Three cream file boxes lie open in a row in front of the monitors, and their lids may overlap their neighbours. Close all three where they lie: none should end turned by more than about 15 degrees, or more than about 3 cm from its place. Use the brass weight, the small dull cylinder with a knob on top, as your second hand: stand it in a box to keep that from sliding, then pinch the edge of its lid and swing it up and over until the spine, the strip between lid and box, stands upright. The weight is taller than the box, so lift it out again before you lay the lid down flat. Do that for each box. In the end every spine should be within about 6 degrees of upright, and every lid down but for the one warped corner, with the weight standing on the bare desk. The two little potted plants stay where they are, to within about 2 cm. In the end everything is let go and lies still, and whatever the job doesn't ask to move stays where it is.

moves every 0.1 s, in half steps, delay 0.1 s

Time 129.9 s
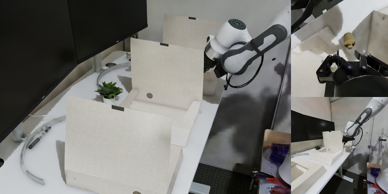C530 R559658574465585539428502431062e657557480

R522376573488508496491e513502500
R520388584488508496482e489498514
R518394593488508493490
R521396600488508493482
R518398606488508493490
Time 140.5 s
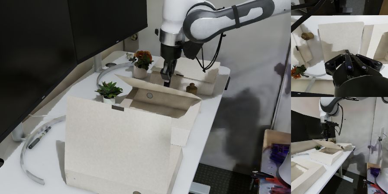C530 R523638511495600505463503407000e643558482

R493542457
R495548461
R494554465
R494562465
R497546472
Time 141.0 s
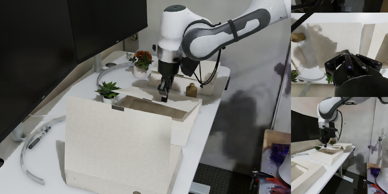C530 R520652504494600505463502407000e639558482

R497542478
R500534484
R501532486
R501522488
R502516491
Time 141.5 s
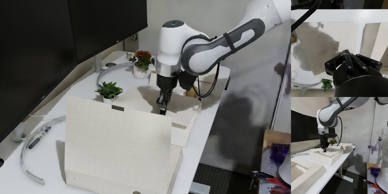C530 R519663501494600504463501407000e636559482

R501512493
R502508494
R502502494
R502502497
R502504497
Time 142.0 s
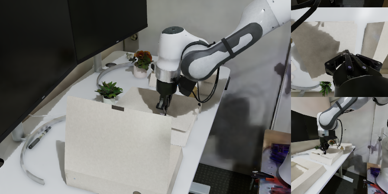C530 R519667500494600503463501407000e634559483

R502510497
R504514495
R505514497
R505514497
R507514495
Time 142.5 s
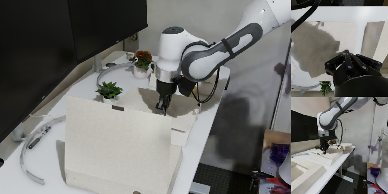C530 R519667500493600503463501407000e634559483

R507514495
R507514495
R507514495
R507514495
R507514495
R505478494
R505444491
R500400477500494503500
R496358463500490503500
R491336440501484506500
R488334422499480507500
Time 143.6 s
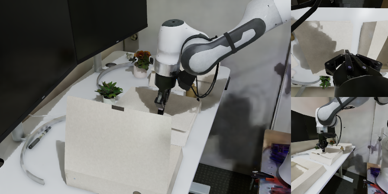C530 R516657497492600504465501406000e636559482

R484350401498474509500
R478368389498470509500
R475382383498468509500
R471388381498466509500
R470388380497466508500
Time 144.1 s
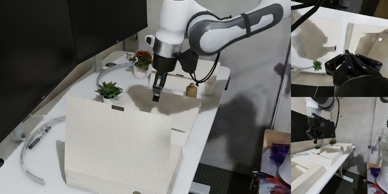C530 R510634479483599504479501402000e641558478

R469388381497466508500
R464388380498466509500
R461390381499464507500
R461394381499464507500
R459396381502466507500
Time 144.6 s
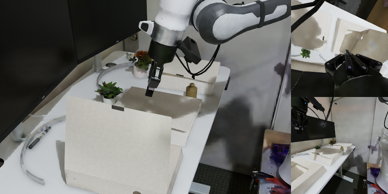C530 R503616456475597500497499400000e638559476

R460412395502470504500
R464426406502476504500
R465436414500480503500
R476450440502486501500
R477458439503488500500
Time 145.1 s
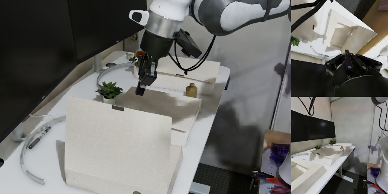C530 R497605437471596496511500401000e630561475

R478462431503490500500
R476460417500492500500
R481464434
R479476433
R478486431
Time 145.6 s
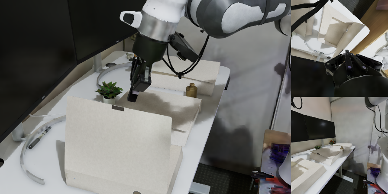C530 R491602422470595495517501401000e619565472

R478492424
R484516436
R489538453
R496532476
R501538496
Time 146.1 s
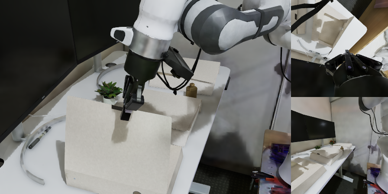C530 R488608411471596495517501402000e611570468

R509546507
R521534534
R531518560
R542496579
R551482584
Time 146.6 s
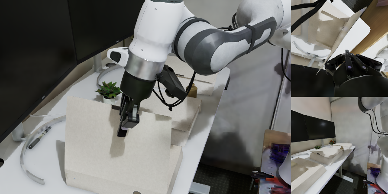C530 R486620412471596495517500401000e611570469

R556480587
R558486591
R560498595
R560508598
R555506582500494503500
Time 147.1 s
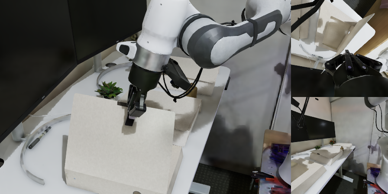C530 R490622426471596495516500401000e621564473

R554514580500494503500
R555520579
R554526583
R553536582
R552542579
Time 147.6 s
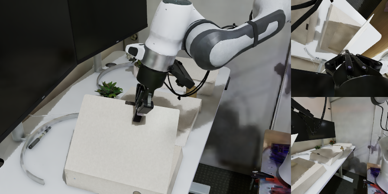C530 R495629441471596496516500401000e630561475

R550544575
R548550568
R545554563
R542556556
R539560551
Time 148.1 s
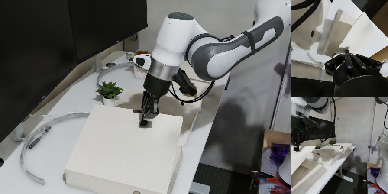C530 R500642453472596496517501401000e634559477

R535564546
R532562540
R527560534
R522558527
R515546520
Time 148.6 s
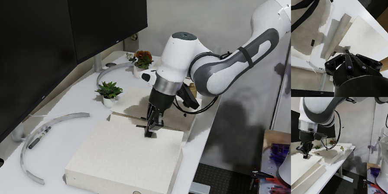C530 R504658460471596496517501401000e634559477

R509536515
R506524512
R503518512
R504514511
R506512512
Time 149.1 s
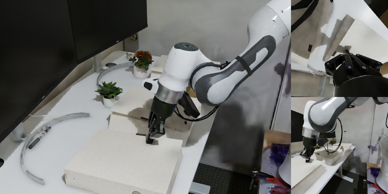C530 R505665461470595495517501401000e633560478

R504516508
R501520506
R494520498
R487520490
R483520486
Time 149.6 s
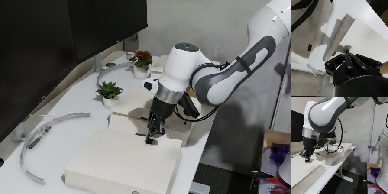C530 R504665461469595495517501401000e632560478

R481520482
R479520481
R480520480
R482520478
R482520478
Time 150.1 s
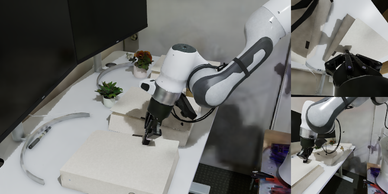C530 R501665459468595495518501402000e630561478

R488520480
R492520484
R497520488
R500520490
R502520491
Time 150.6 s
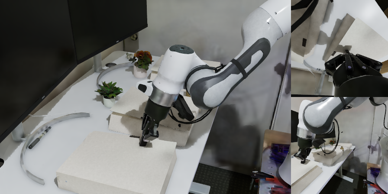C530 R499665457468595495518501402000e628561478

R502520491
R502520491
R502520491
R502520491
R502490491
R502458491
R515416494501500496524
R528376497501500496524
R552346502500500497540
R572334506498500499540
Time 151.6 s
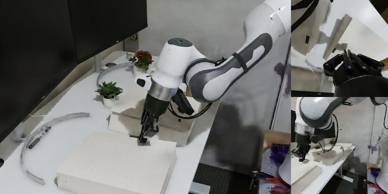C530 R500658457470595496517501402016e631560478

R565374505498498499540
R565392508500496500540
R561408510498496499540
R549434508498494499540
R538454507498494499533
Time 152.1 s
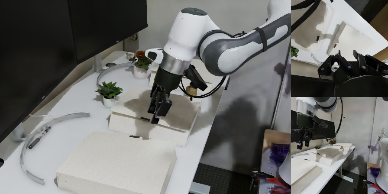C530 R508637457469595496516501401059e644558476

R529472505498494499524
R523484503500496497515
R522486502500496497507
R519486502
R515486504
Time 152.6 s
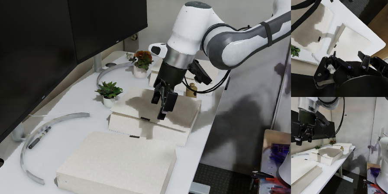C530 R510634458470595496517501402088e648557476

R509492505
R505496504
hold
R497504500
R496504499
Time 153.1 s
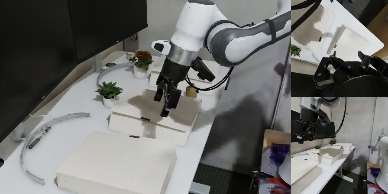C530 R512632458470595496518501402088e650557475

R496502499
R495500496
R495500496
R495500496
R494500498
R496500499
R496500499
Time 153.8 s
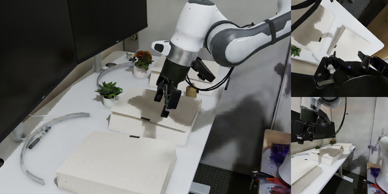C530 R512633458470595496518501402088e650557475

R496500499
R496500499
R496500499
R496498499
R496498499
R496498499
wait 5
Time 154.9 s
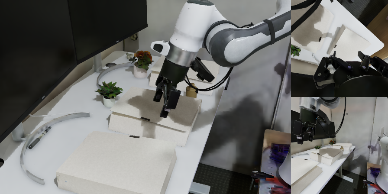C530 R512633458470595496518501402088e650557475

hold
hold
hold
hold
hold
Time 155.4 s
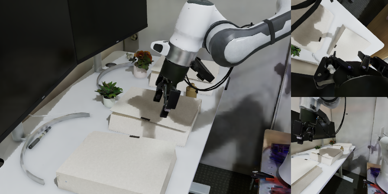C530 R512633458470595496518501402088e650557475

hold
hold
hold
hold
hold
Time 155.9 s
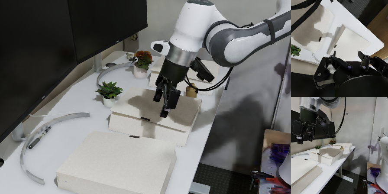C530 R512633458470595496518501402088e650557475

done
